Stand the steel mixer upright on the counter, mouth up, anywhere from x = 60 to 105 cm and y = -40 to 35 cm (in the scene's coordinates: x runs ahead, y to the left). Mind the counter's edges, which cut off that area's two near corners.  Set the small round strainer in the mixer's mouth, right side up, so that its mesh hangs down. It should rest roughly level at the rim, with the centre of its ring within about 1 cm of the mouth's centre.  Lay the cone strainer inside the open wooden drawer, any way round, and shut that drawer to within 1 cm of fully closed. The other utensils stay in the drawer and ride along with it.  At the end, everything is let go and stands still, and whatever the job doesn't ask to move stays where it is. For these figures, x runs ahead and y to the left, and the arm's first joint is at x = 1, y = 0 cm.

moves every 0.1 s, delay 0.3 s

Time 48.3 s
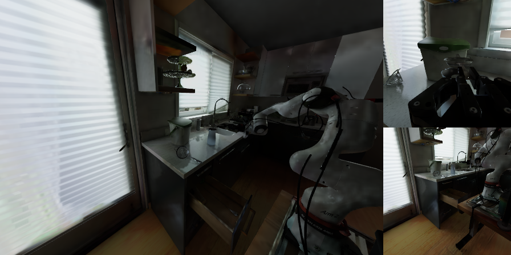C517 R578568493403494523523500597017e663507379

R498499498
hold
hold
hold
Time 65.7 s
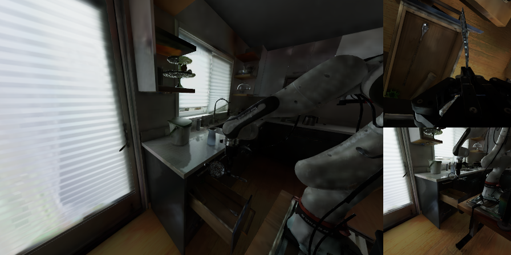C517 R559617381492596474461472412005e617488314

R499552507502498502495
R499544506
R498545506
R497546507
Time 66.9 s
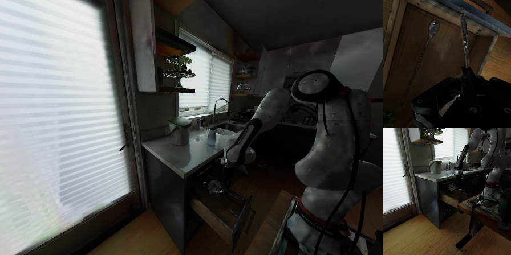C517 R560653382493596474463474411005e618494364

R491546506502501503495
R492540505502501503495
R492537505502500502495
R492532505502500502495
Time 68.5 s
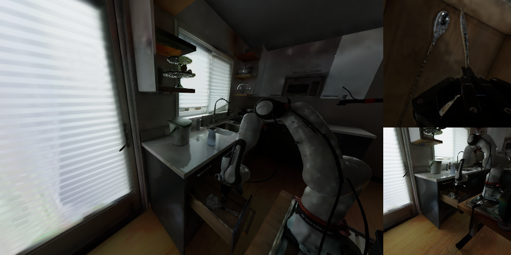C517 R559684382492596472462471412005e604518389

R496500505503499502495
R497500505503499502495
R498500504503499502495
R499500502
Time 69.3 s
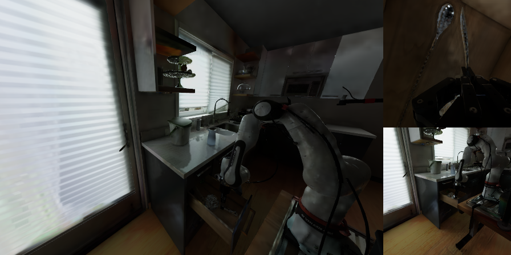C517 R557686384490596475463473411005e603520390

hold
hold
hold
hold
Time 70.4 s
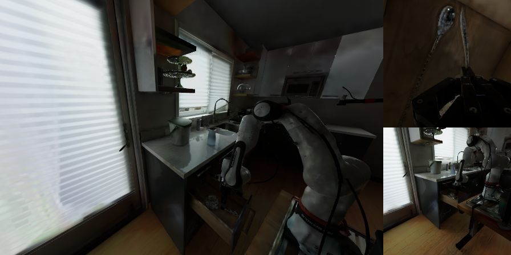C517 R558687383490596476462474411005e602521390

R496507502
R496506502
R496505502
R496505502500500501540
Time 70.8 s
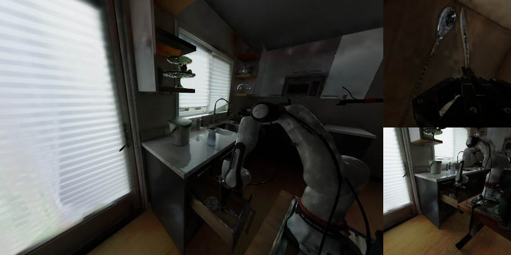C517 R559689383490596475462474411005e602523391

R497504502500500500540
R498503501500500500540
R499502500499500500530
R500501500499500500522
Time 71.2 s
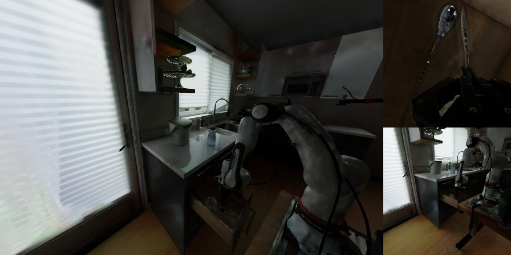C517 R558689383490596476462474411011e601523391

R501500500499500500513
hold
hold
hold
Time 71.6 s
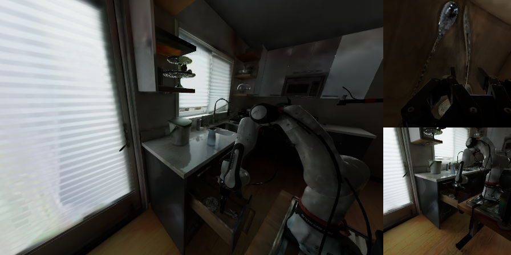C517 R557690383490596476463474411044e601524392

hold
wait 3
R500499498
R500495499
R499491500
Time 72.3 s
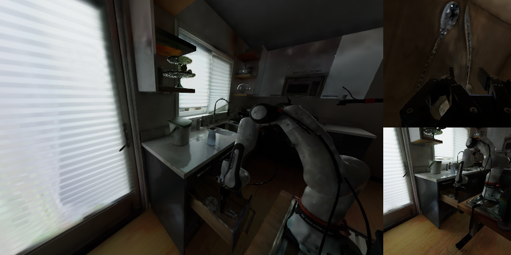C517 R558690384490596476463473411046e601524392

R500484502
R500477504
R502467506
R504459507
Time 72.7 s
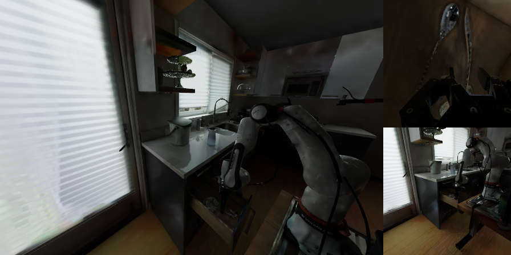C517 R558690384490596475462473411046e602524392

R508446509
R510436511
R517428511
R524425510500501499500
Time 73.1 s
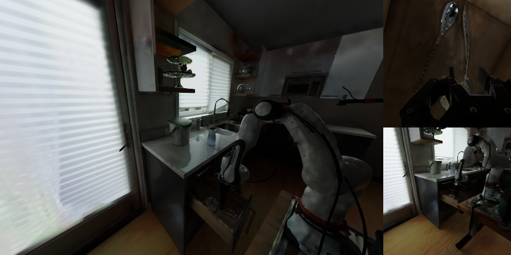C517 R557684386489596474462472412046e606518390

R538439503499503499489
R548455496497505498489
R552471491497506498492
R553482487496507498490
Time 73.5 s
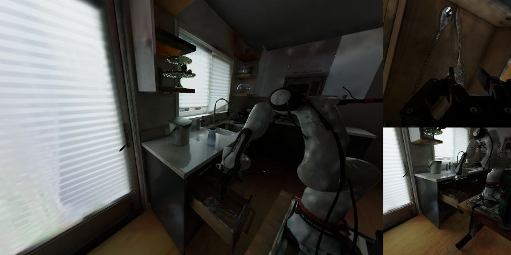C517 R559666390487595472462469413045e616505381

R551488486495507499490
R552490486495507499490
R541492490496506499500
R541492491496506499490
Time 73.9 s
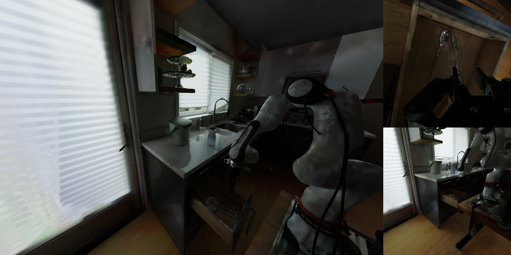C517 R573657389486594468456465417031e626496372

R542491490496506498490
R546490489495507498492
R540492492497506498500
R541492492497506498490
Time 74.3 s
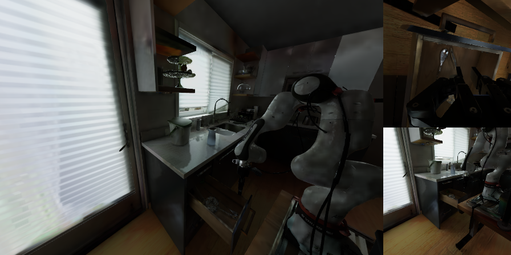C517 R585655386482591462451459423018e631494367

R543492491496506498490
R549492490495507498490
R542493492496506499500
R538506495497506499496
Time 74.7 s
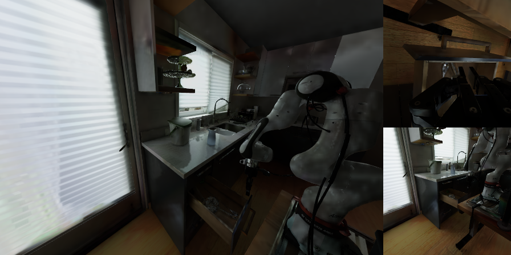C517 R596654383479588458446454429010e633491363

R533518496497505499500
R525520497497504498495
R513527500498503499500
R503530504499503499500
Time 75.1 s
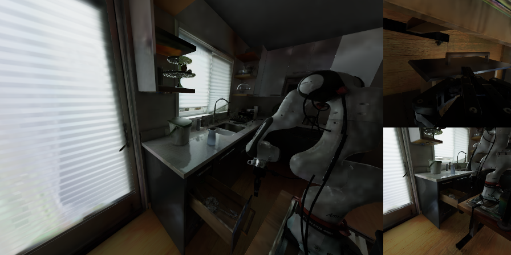C517 R608653380477586455442451435002e636491361

R497531507
R494529508
R494526508501502498500
R495523508501502497500
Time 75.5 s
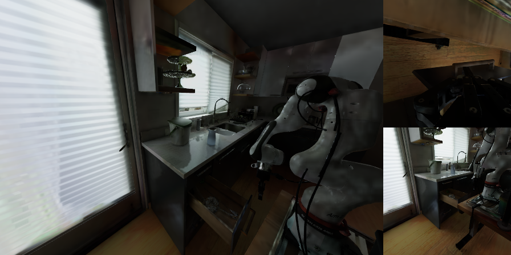C517 R613658379476585453441448438000e642494367

R496520508501501497500
R498518508502501496500
R498517508502501496500
R499516507502502496500
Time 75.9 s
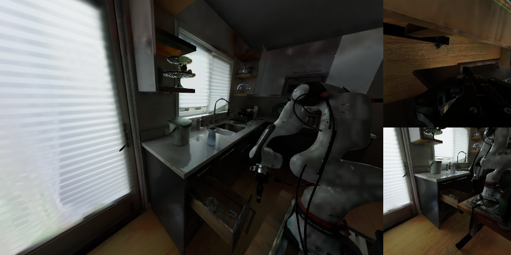C517 R612664379474584452442447438000e646499375

R499514506502502496500
R500511506502502497500
R501509506501501497500
R501507506501501496500e494504506
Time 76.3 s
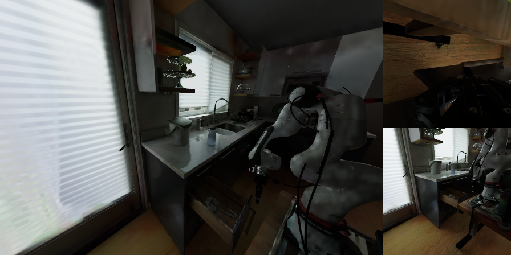C517 R611667380474584453442447438000e647502379

R502507506502501496500
R501506505502501496500
R500505504501501497500
R500503502
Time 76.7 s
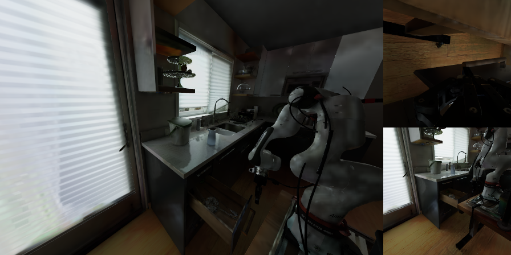C517 R611669380474584453441447439000e647503381

R501502501
hold
hold
hold
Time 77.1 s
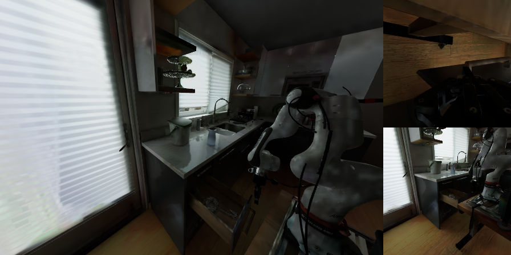C517 R611670381476585454440449438000e646504381

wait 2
R494499506
R487500512501500501500
R481500517
R476499519501501502500
R468499524502504505500
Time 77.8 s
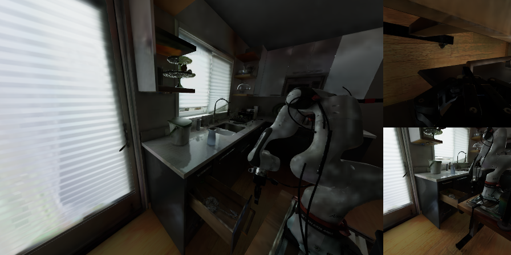C517 R611670382476586454439450439000e646504382

R463499529504507508500
R461498531504509510500
R457498535506510512500
R455498538506511514500
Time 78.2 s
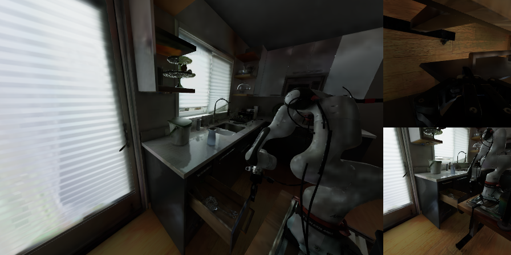C517 R607670387475586456439451438000e646505383

R458498537507510514500
R456498539507510515500
R455498540508510516500
R457497539507510516500
